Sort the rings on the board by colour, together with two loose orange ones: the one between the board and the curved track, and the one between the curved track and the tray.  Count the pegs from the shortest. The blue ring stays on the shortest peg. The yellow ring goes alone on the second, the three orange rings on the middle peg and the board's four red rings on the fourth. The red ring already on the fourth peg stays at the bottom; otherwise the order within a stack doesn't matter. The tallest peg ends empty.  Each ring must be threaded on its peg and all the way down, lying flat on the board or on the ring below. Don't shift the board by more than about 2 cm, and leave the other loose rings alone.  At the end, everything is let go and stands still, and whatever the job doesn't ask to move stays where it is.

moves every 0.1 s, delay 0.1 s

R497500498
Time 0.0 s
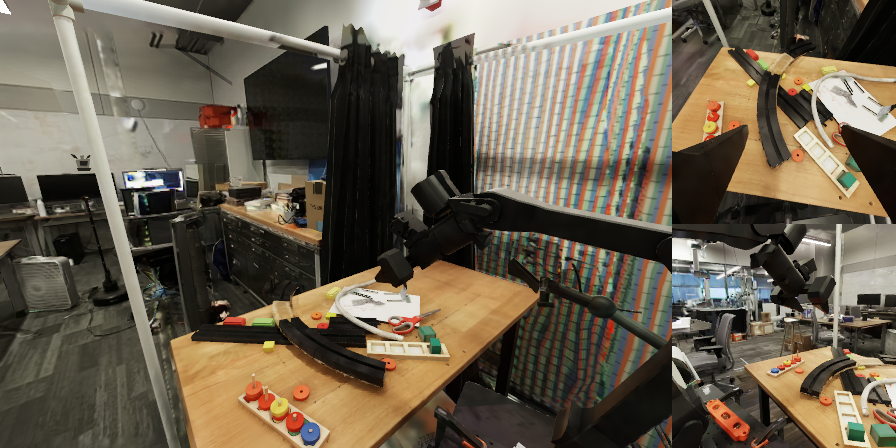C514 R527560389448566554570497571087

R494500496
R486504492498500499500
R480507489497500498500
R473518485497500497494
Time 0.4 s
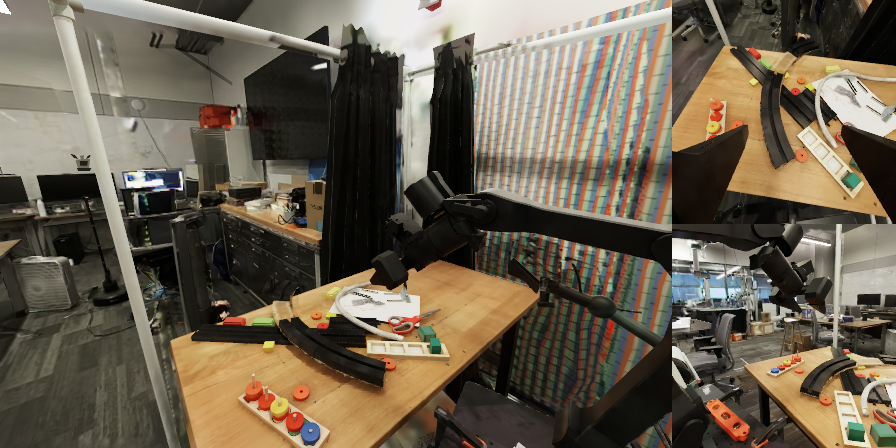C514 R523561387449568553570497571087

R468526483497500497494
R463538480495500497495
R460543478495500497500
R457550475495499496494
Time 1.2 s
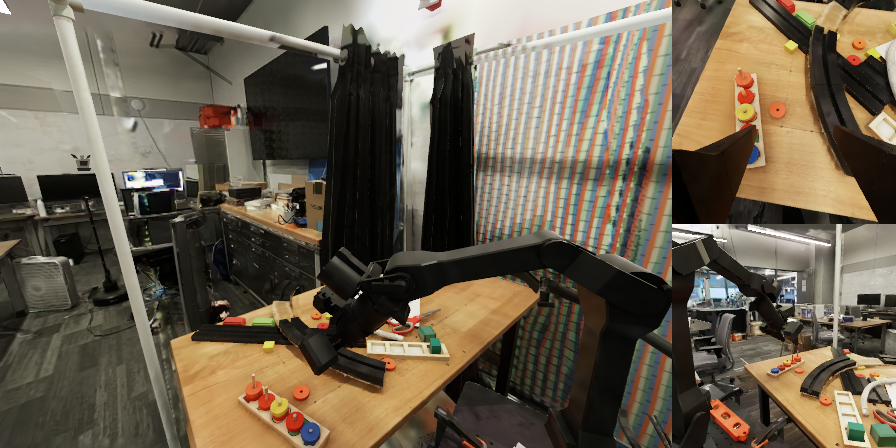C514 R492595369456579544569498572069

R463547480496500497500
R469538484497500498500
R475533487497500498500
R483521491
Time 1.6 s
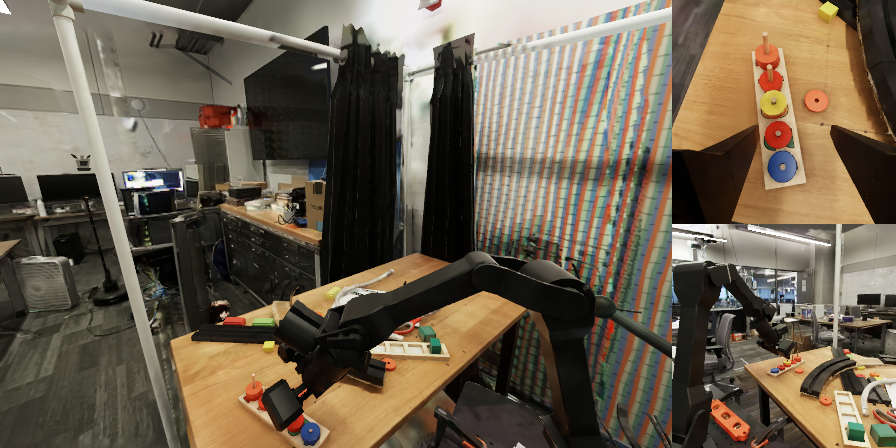C514 R479613362460582540569499573066

R489514493
R494505497
R498501500
hold
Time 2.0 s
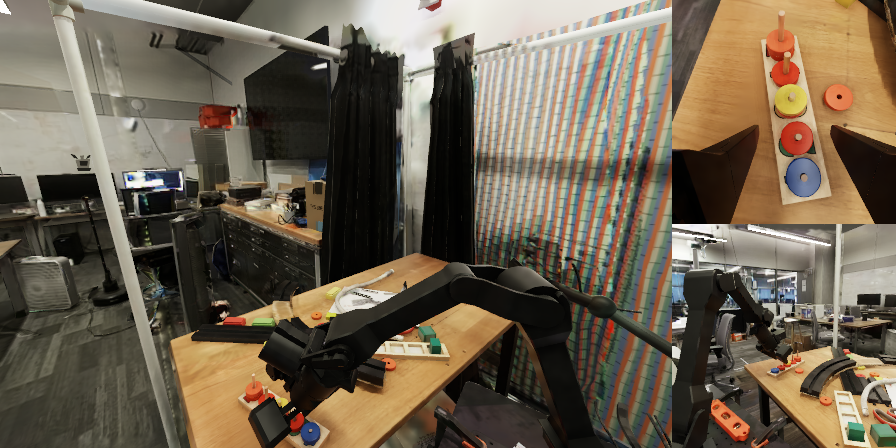C514 R475618359460583539569499573066

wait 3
R500503501499500500483
R502506501499499499483
R502512501499499499495
R501516501500500499507
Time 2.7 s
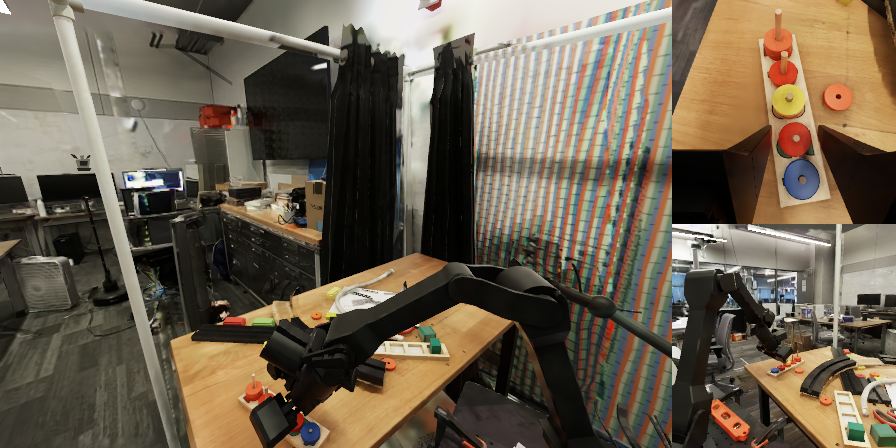C514 R475620360460584538569500573047

R500514501
R500511500
R500506499500500500481
R501502499500500500481
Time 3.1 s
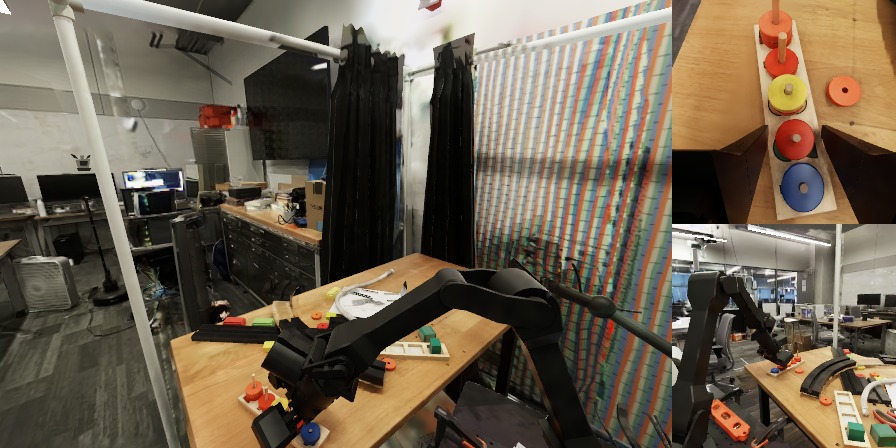C514 R475625361461584538569499573044

R501501500500499500492
hold
hold
hold
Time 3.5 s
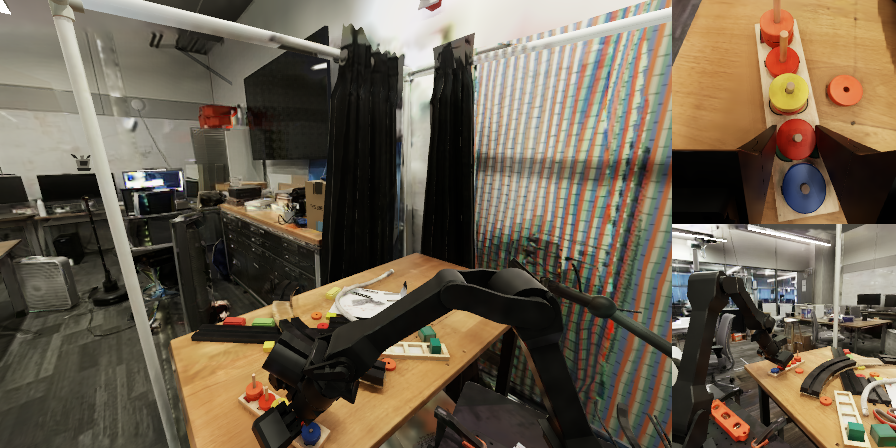C514 R475625360460584538568499573033

R500496500500500500507
R500492500
R500485500
R500480501
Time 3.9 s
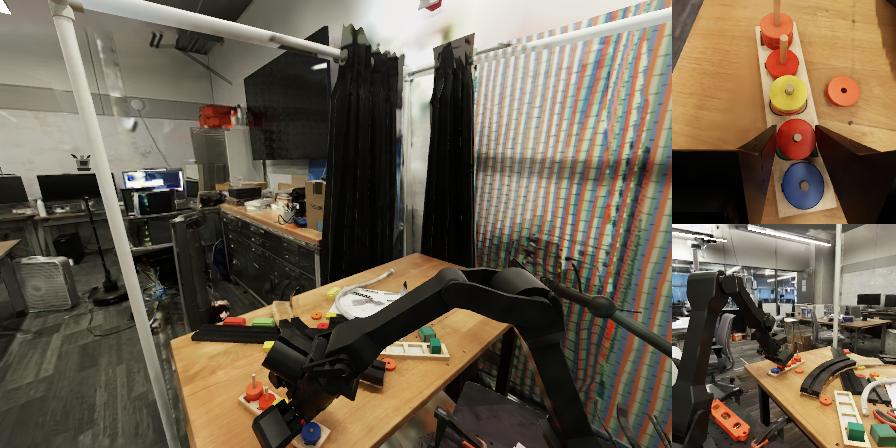C514 R476623360461584538568499573033

R493476506
R484476511
R474480518
R468486523500501500500
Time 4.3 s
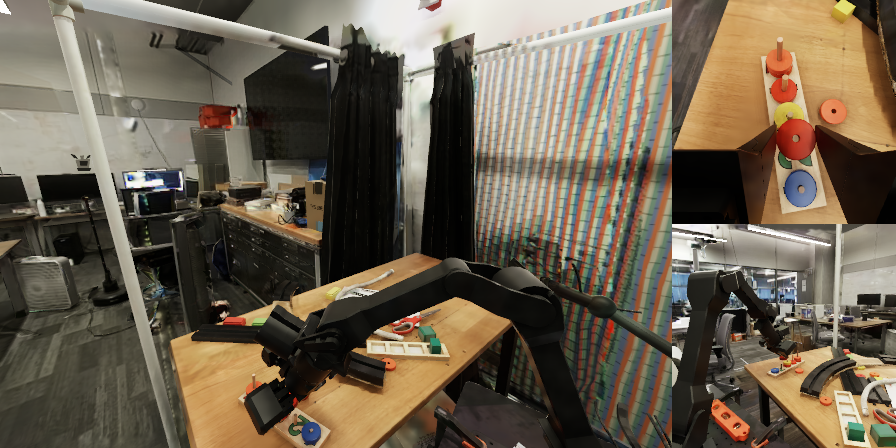C514 R471614364460584538569499573033

R469494522
R472499519
R483504511
R493504505
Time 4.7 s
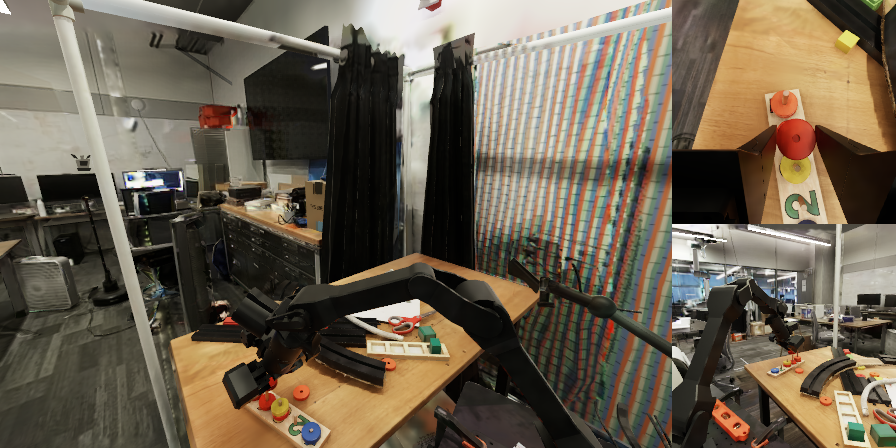C514 R460612372461584538570499572033

R498503501
R499502500
hold
hold
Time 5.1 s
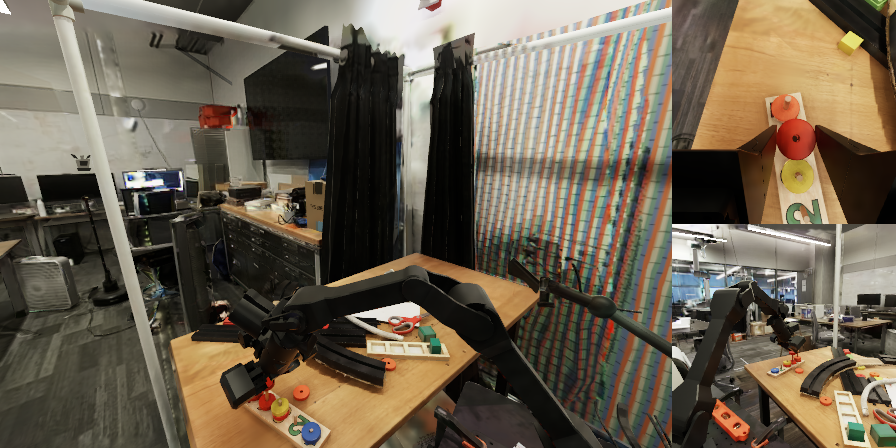C514 R459613372461584538569499572033

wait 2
R500503499
R501505499
R501506500
R500504500
R499503500
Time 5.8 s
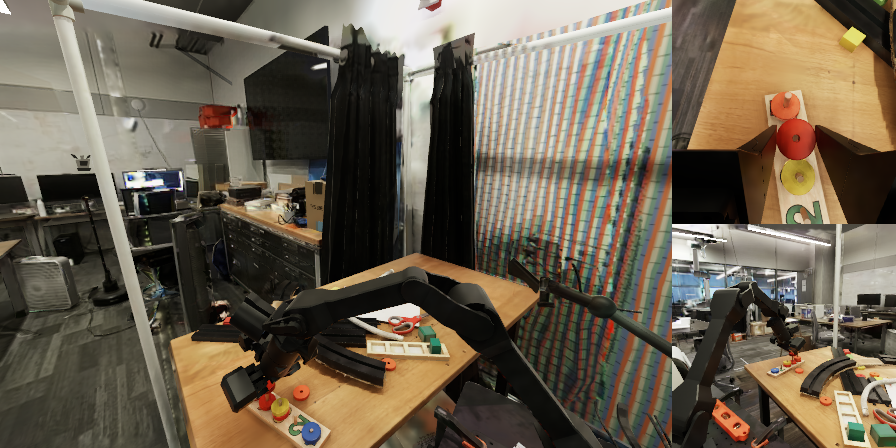C514 R459615372461584538569499572033

R500503500
R500507501
R499509500
R499506501
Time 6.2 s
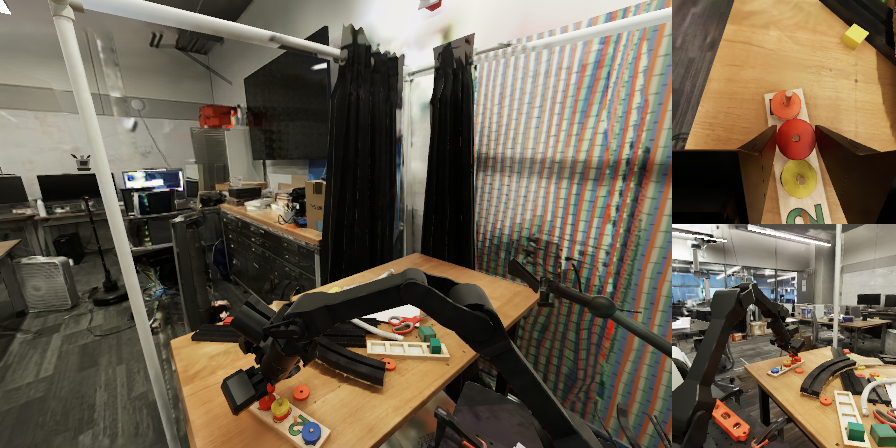C514 R459617372461584538569499572033

R500502500
hold
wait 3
R500502500
R500504500
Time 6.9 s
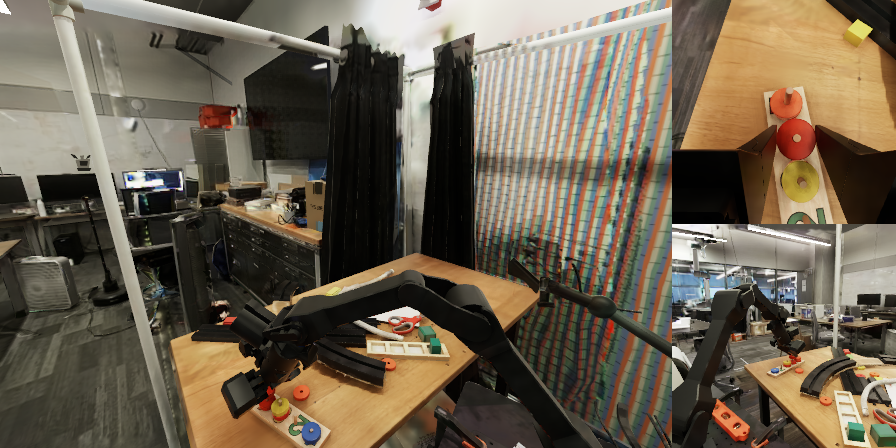C514 R459618372461584538569499572033

R500507500
R500510500
R500510500
R500507500
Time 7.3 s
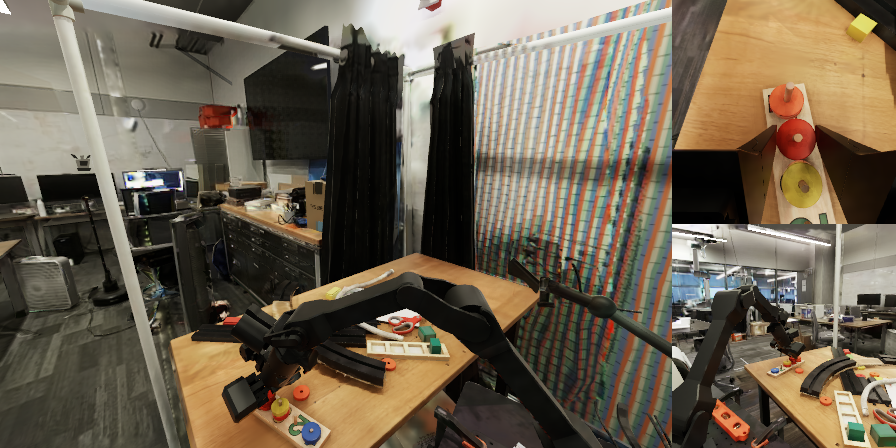C514 R459621372461584538569499572033

R500504500500500500517
R500501500500500500517
R500501500500500499509
hold
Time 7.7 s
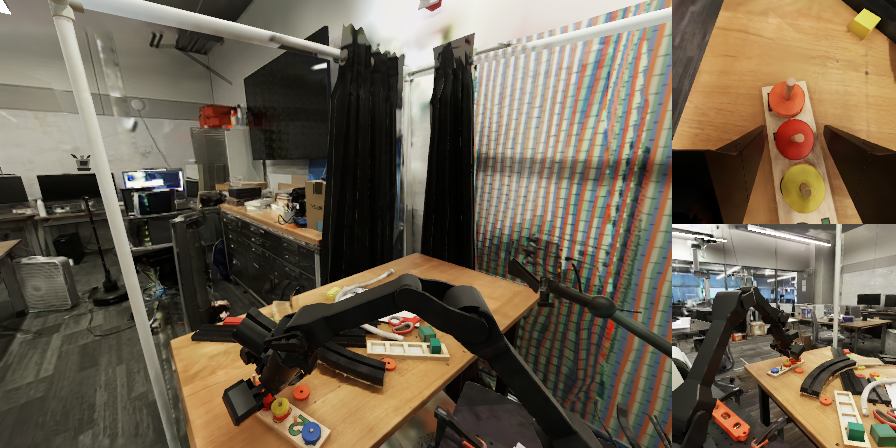C514 R459622372461584538569499572051

hold
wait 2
R501497499
R502493499
R509490495
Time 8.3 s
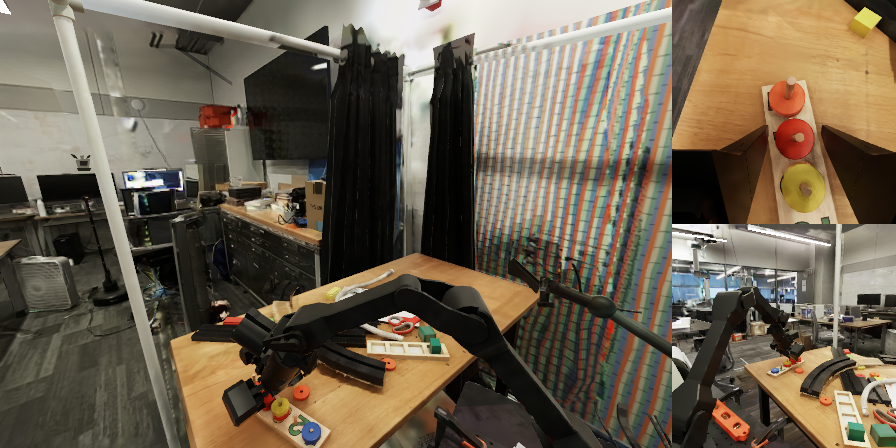C514 R459622372462584538569499572049

R513486491
R516492489500499500500
R517496488
R514500491
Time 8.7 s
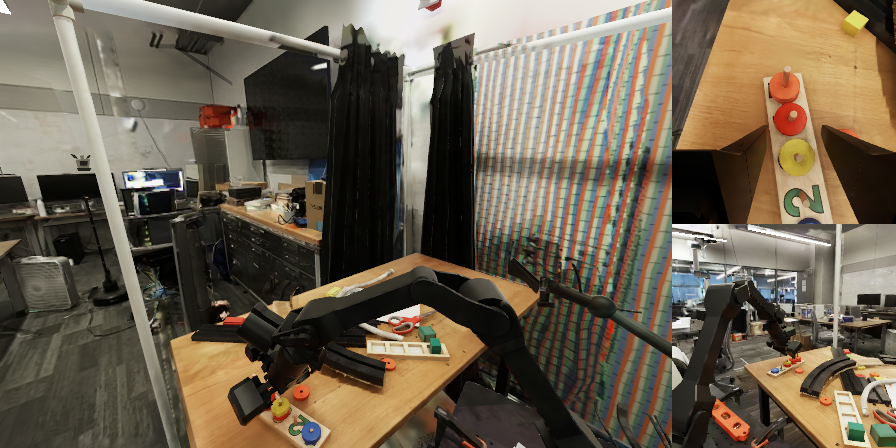C514 R464618368461584538568499573049

R510502494
R504502497
hold
hold
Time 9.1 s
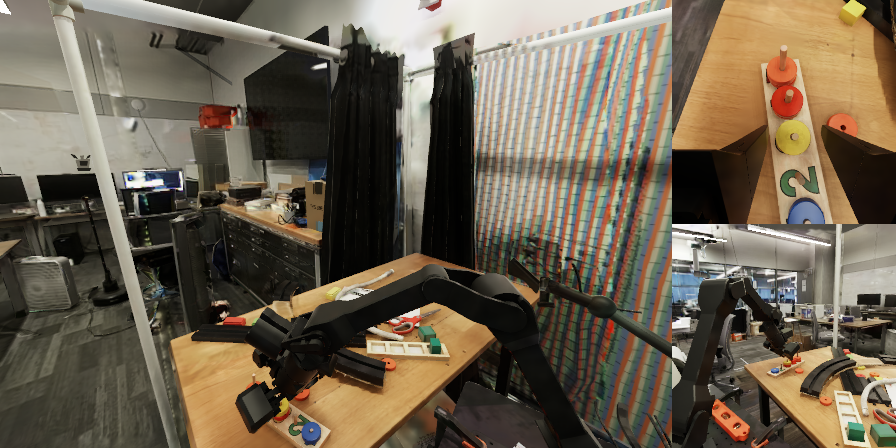C514 R467618366461584538568499573049

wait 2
R499501500
R499503499
R499507499
R500511500500501500500
R500510501
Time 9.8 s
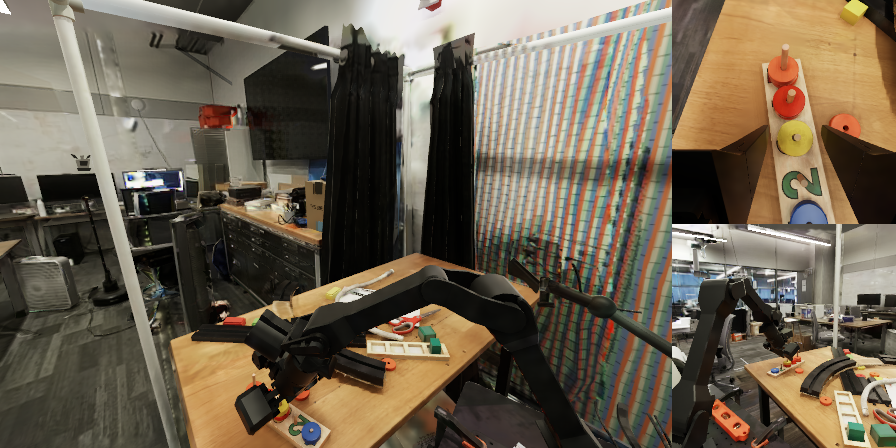C514 R467619366461584538568499573049

R500507500
R500503500500500500481
R501502500500500500481
R501501501500500500492
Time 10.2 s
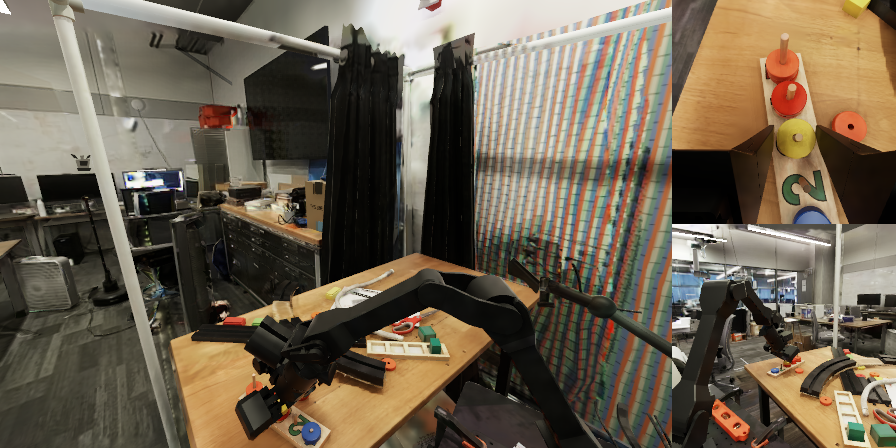C514 R467622366461584538569499572036

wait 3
R500498499500500500507
R500494499
R501488500
R500482500
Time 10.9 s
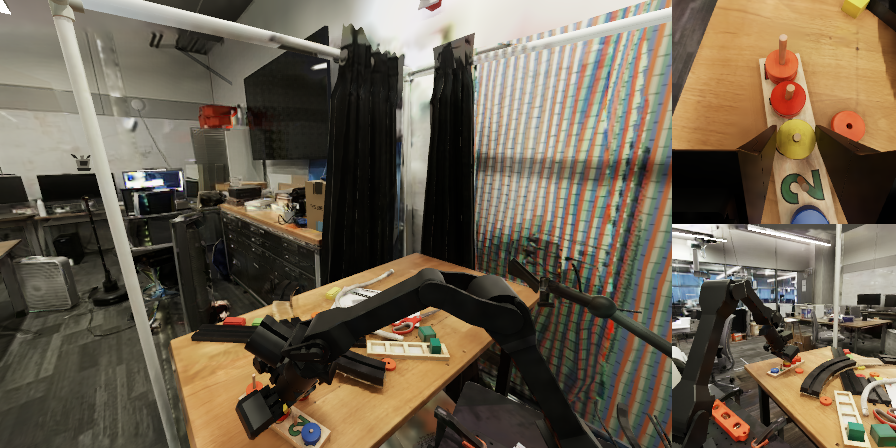C514 R467621366461584538569499572034

R500480501
R500480500
R505487497
R511495493
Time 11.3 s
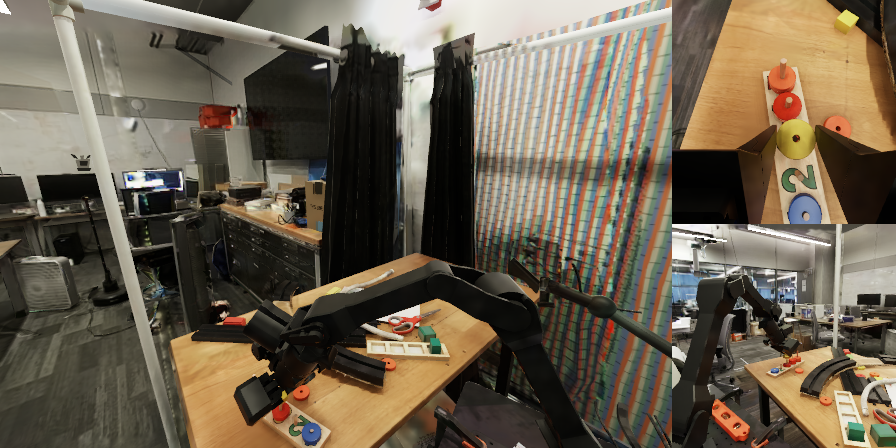C514 R467614366461584538569499572034

R516508490
R518514488
R515514489
R511511492
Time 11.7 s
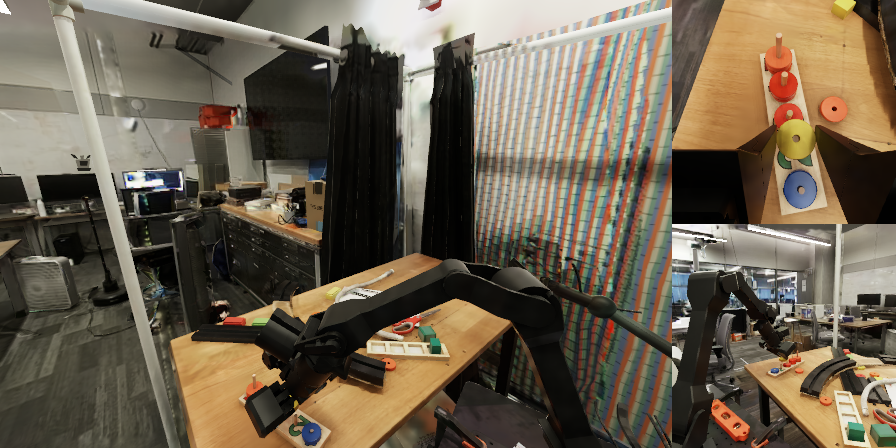C514 R474616362461584538569499572034

R505504496
hold
hold
hold
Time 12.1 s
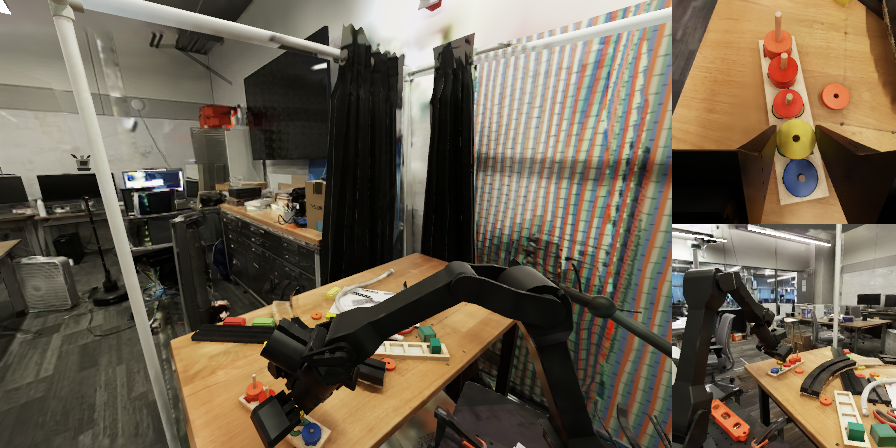C514 R476618360461584538569499573034

hold
R500501501
R500502502
R501504501
R501505501
R500505500
R500505500
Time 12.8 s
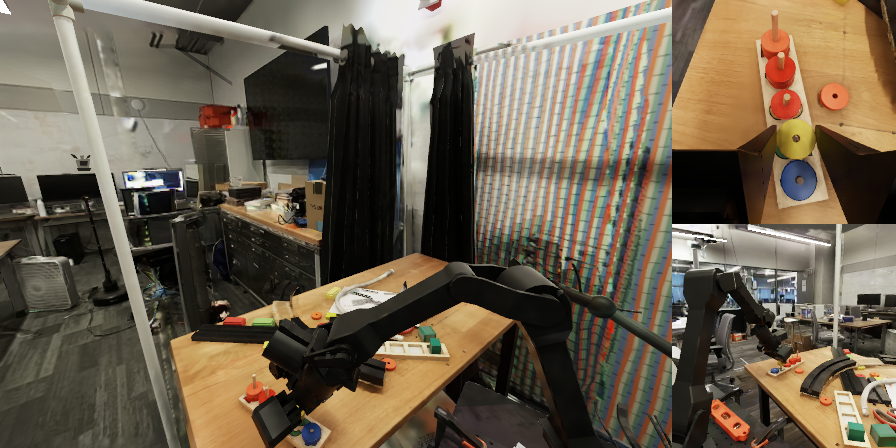C514 R476619361460583539569499572034

R500507499
R500509500
R500506500
R500503500
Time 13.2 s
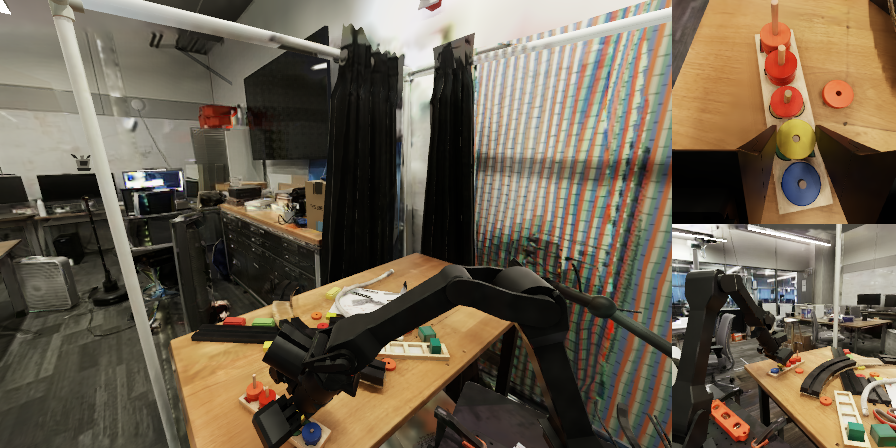C514 R476622361461583539569499572034

hold
hold
R500503500
R500505500
R500507499
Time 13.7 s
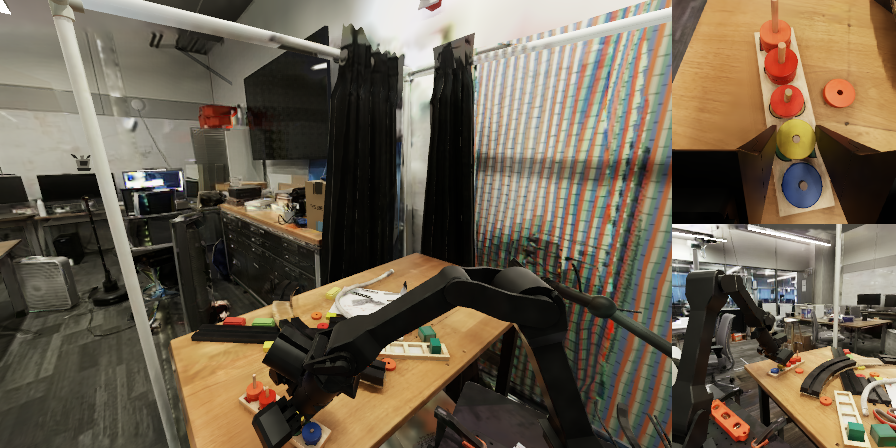C514 R476623361461583539569499572034

R500506499
R500504500500500500516
R500502500500499500517
R501501500500499500509
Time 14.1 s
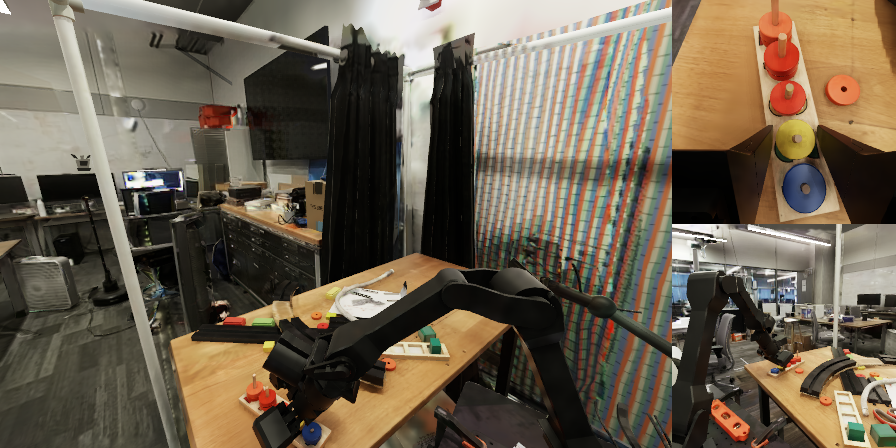C514 R476624360461583539569499572047

hold
hold
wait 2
R499497500
R499495500
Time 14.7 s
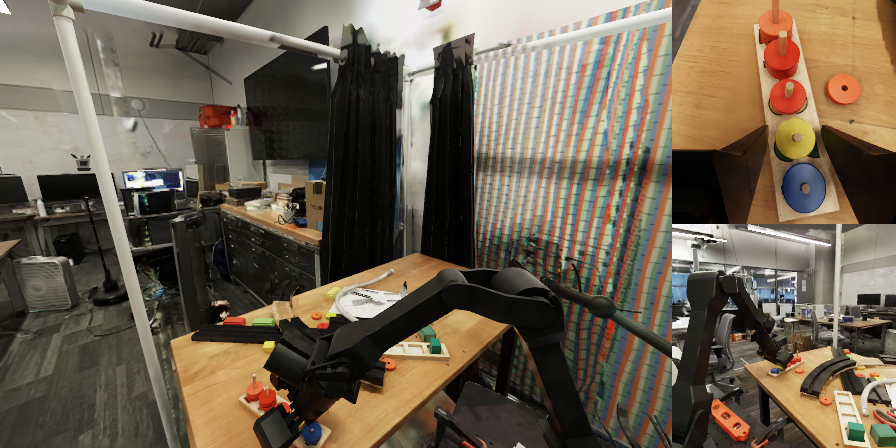C514 R476625360460583538569499573049

R494491504
R490489507
R485492511500499499500
R483496512
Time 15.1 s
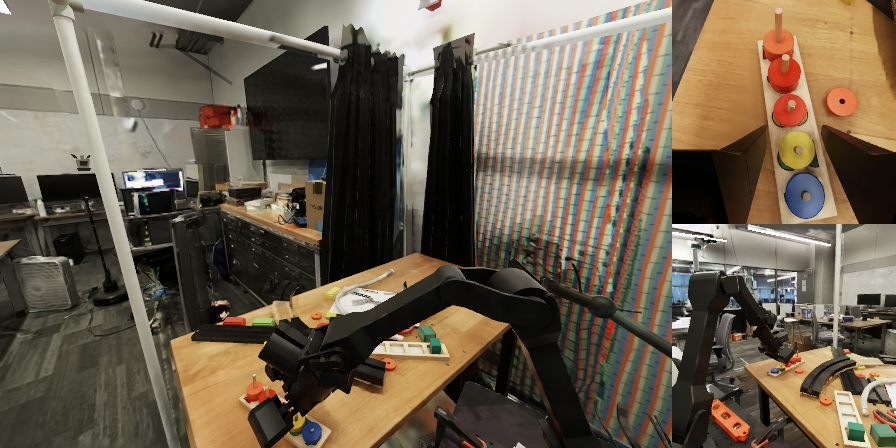C514 R473621362460583538569500573049

R485499510
R489500507
R495500503
hold
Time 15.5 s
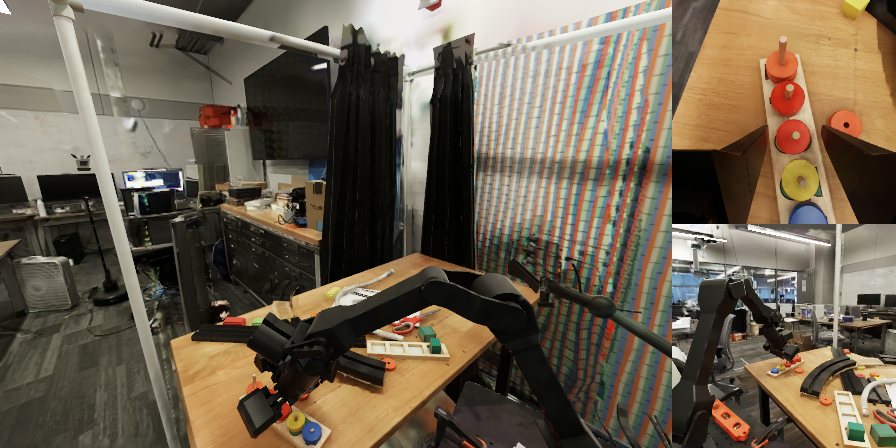C514 R468620366461584538568499573049

hold
hold
R500503500499498500500
R500505500
R500508500
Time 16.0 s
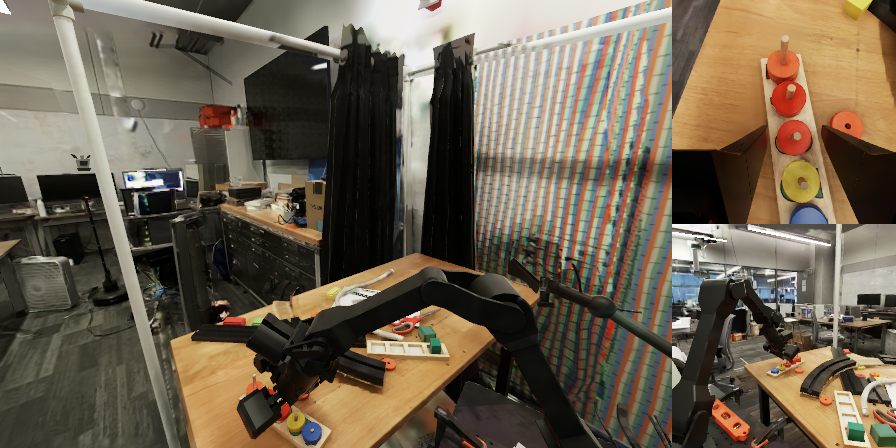C514 R467621366460584537567499574049

R500510500500499500500
R500510501
R500508500
R500504500501500500481
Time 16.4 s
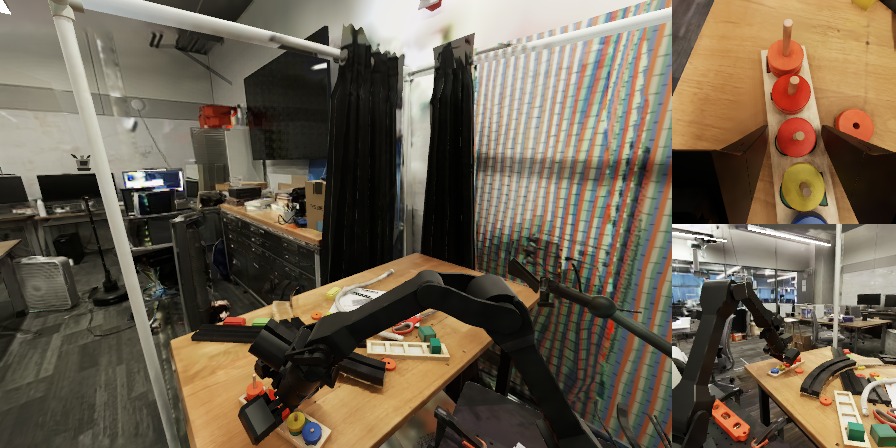C514 R467624366460584536566500575049

R500502500500500500481
R500500500500500500493
hold
hold
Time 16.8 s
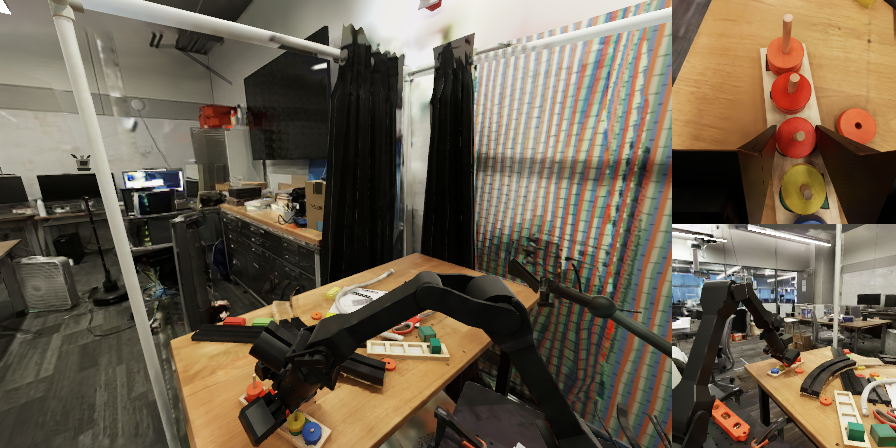C514 R467625366460584536566500575034

hold
R501497500500500500507
R501494500
R501488501
R500482500
R500479501
R500477500
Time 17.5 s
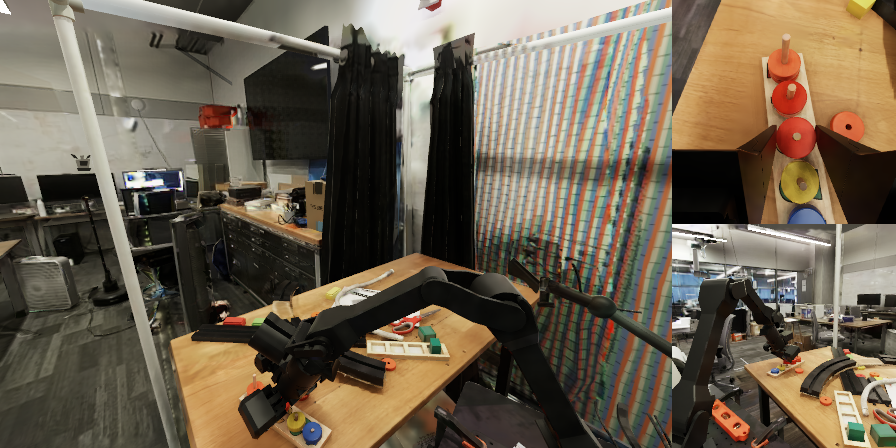C514 R468620366460584536566500575034

R496479503
R491481507
R484489510
R482498512
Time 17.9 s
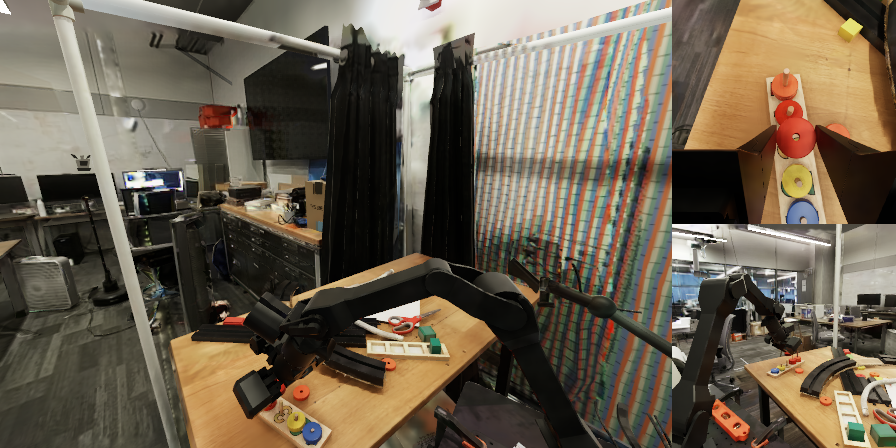C514 R465612368459584536566500575034

R484503510
R489504508
R494503503
R498502501
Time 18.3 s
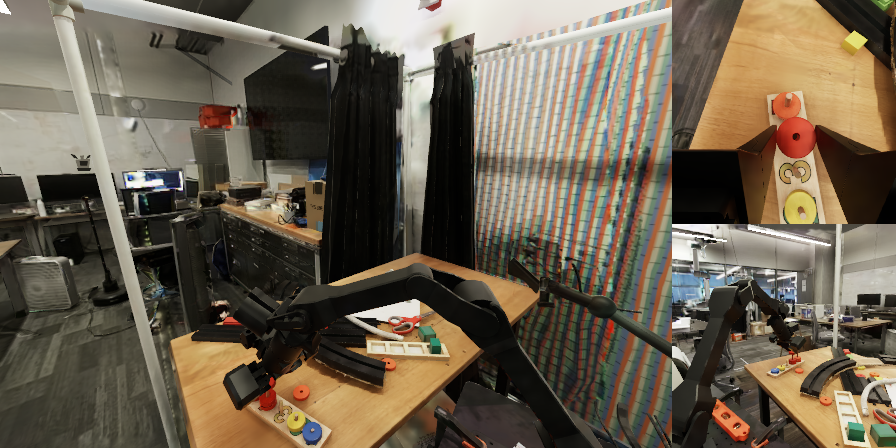C514 R460613372460584536566500575034

hold
hold
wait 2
R501501500
R501503500
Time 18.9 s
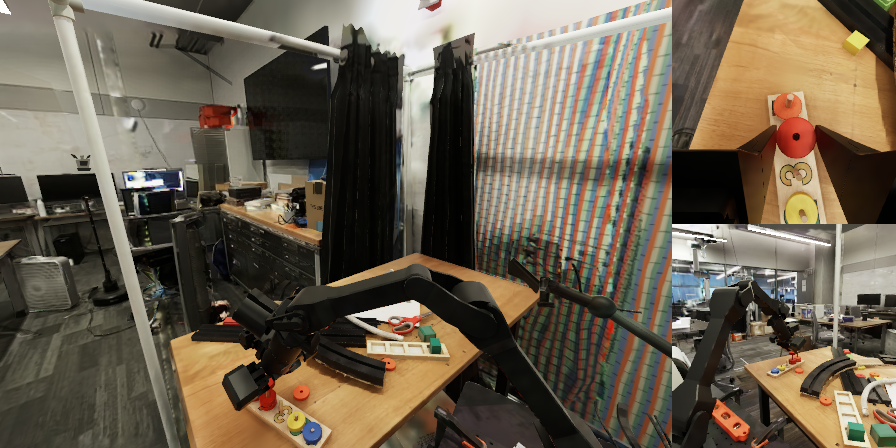C514 R459614372460584536566500575034

R501505500
R500503500
R501504500
R500504500
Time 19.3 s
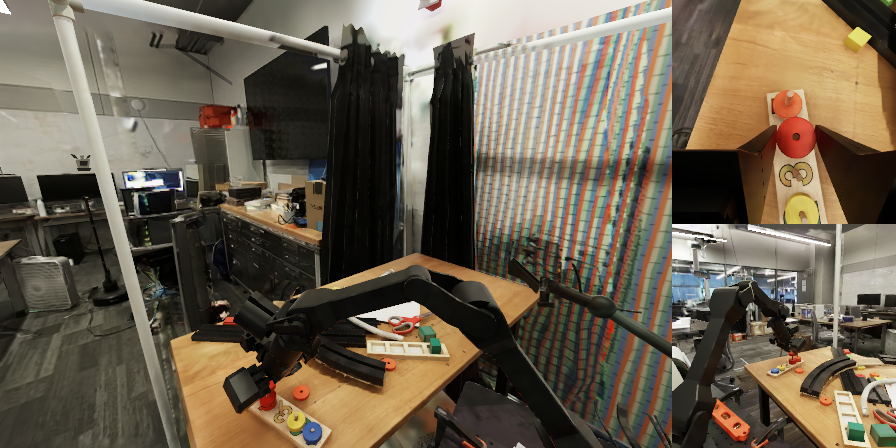C514 R459615372460584536566500575034

R500506500
R500509500
R500507500
R500503500
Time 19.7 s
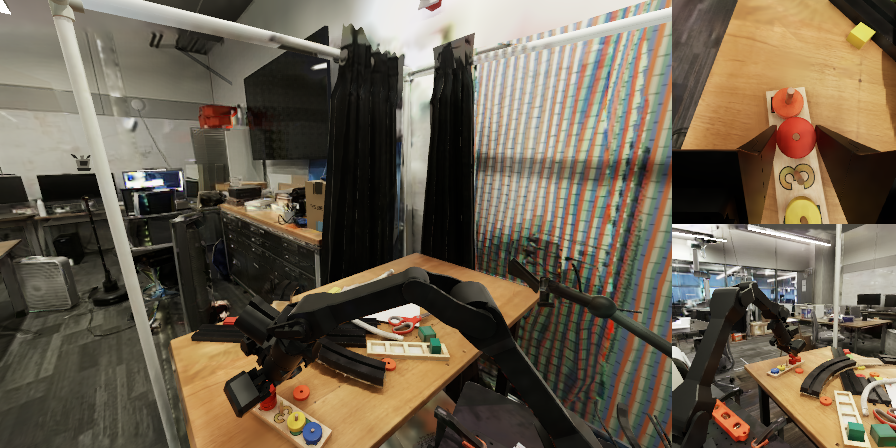C514 R459617372460584536566500575034

hold
hold
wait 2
R500503500
R501505500
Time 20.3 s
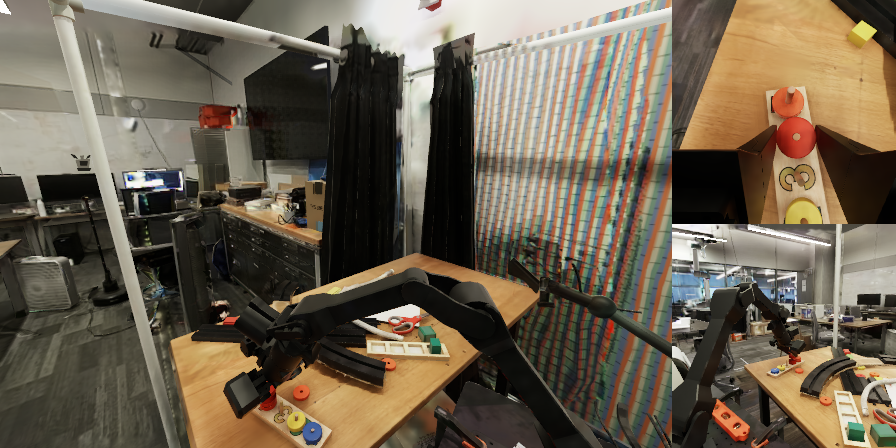C514 R459618372459584536566500575034

R501507500
R501507500
R500504499500500500516
R500502500500500500516
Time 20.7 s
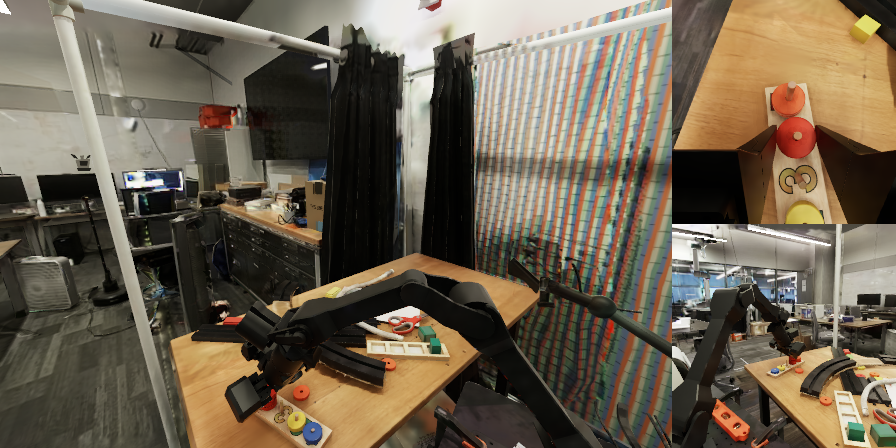C514 R460620372459584536566500575037

R500501500500500500509
hold
hold
hold
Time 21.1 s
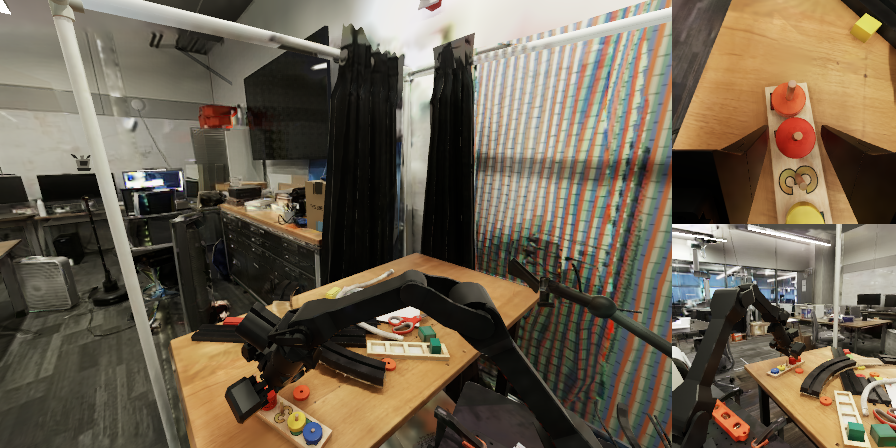C514 R460620372459584536566500575048

hold
R500495500
R500491500
R496487503
R492484505
R485491510501499500500
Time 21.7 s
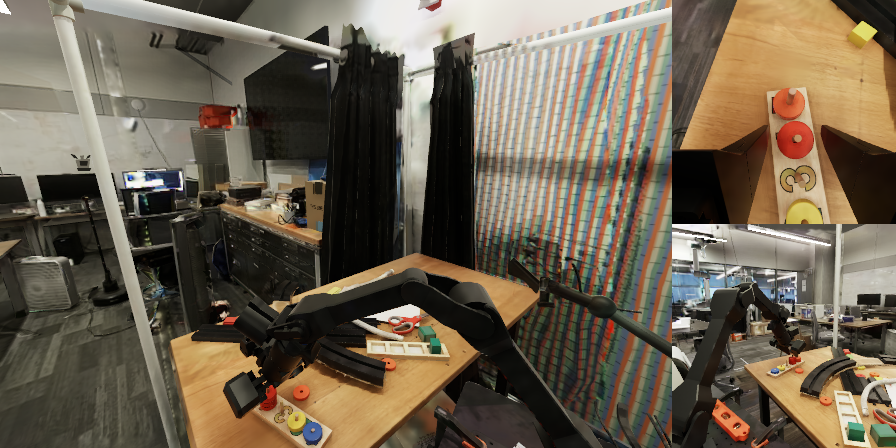C514 R459616372459584536566500575048

R481502513
R482508512501498500500
R486508509
R493505504
